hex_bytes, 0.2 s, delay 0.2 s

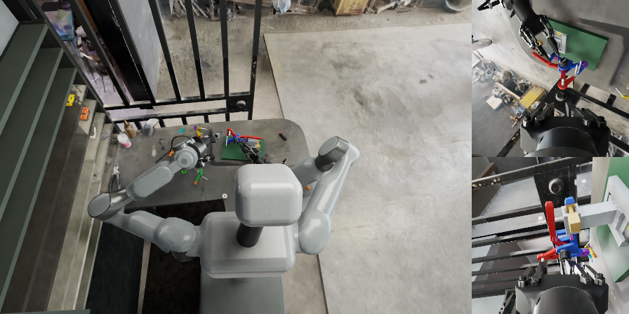R 29 1143 721, -69 -10 71, -19 98 -4, 37. L -85 1011 698, 42 53 74, -82 57 6, 25. Camera 1283, 0 87 49, 100 0 0

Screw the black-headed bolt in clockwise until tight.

7DE7CC82076E8AB99B9317FE8047FF800800800B8B
